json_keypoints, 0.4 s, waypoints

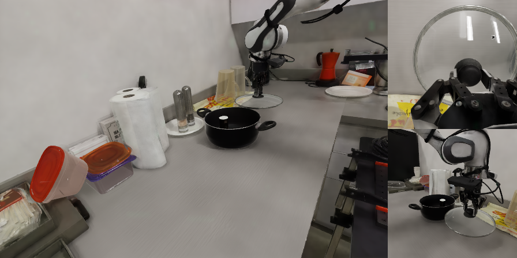R 628 -358 131, 1 2 -100, 0 100 2, 46. Camera 254 591 437, 60 -67 -44, -77 -62 -12
{"arm": {"points": [626.2, -360.5, 251.0, 627.9, -391.0, 130.4, 627.5, -325.4, 131.6]}}

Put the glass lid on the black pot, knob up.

{"arm": {"points": [620.8, -315.3, 314.4, 620.6, -327.8, 194.4, 620.6, -302.7, 194.4]}}
